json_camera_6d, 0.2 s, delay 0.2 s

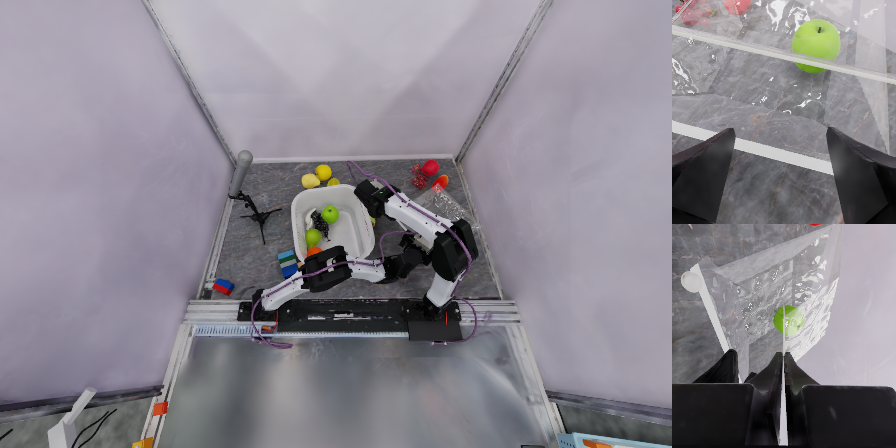R 256 -55 915, 58 -18 80, 53 -66 -53, 1. L 336 70 958, 64 -59 49, 76 56 -32, 78. Camera 957, -3 -49 -87
{"right": {"position": [0.256, -0.055, 0.915], "rotation": [-0.618, -0.732, 0.287, 0.531, -0.658, -0.534], "gripper": 0.001}, "left": {"position": [0.336, 0.070, 0.958], "rotation": [0.082, -0.577, -0.813, 0.763, 0.561, -0.322], "gripper": 0.078}}

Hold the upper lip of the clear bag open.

{"right": {"position": [0.255, -0.054, 0.916], "rotation": [-0.612, -0.740, 0.278, 0.544, -0.650, -0.531], "gripper": 0.000}, "left": {"position": [0.285, 0.071, 0.904], "rotation": [0.112, -0.618, -0.778, 0.762, 0.556, -0.332], "gripper": 0.078}}
